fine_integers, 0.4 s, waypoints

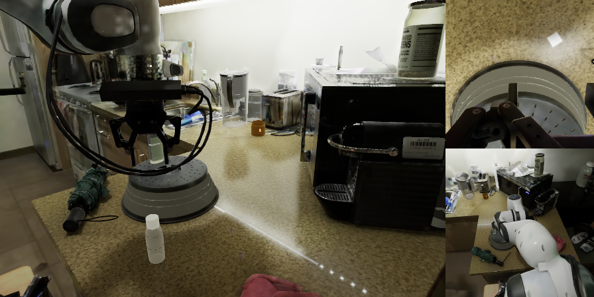R 375 44 170, -2 -1 -100, -83 56 1, 63. Camera 101 -495 409, 62 70 -34, 74 -67 -2
37525,4438,17022,14665,-27545,47,6253

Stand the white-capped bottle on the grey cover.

32244,-4212,12999,15143,-27522,-25,6231
